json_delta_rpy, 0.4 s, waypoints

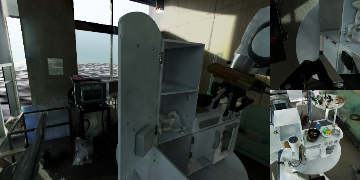R 335 -16 563, 31 -8 -95, 95 -2 31, 44. Camera 60 506 743, 86 -45 -22, -46 -89 3

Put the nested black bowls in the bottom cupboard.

{"arm": {"position": {"x": 114.2, "y": -157.1, "z": 53.5}, "rotation": {"roll": 2.2, "pitch": -5.4, "yaw": -1.2}, "grip": 0.41}}
